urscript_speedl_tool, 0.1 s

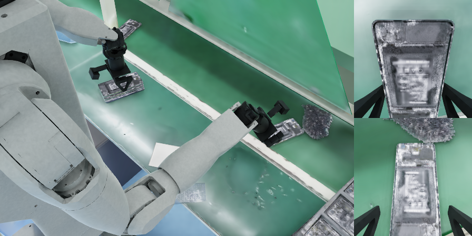R 335 971 709, 60 75 27, 41 0 -91, 89. L -220 952 926, 0 100 -1, -45 1 89, 75. Camera 997, 0 78 62, 100 0 0

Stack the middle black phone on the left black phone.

speedl(in_tool([-0.028, -0.026, 0.020, 0.08, -0.04, -0.02]), a=5) # right
rq_move(2) # right
speedl(in_tool([0.003, 0.006, 0.004, 0.00, 0.00, 0.00]), a=5) # left
rq_move(102) # left
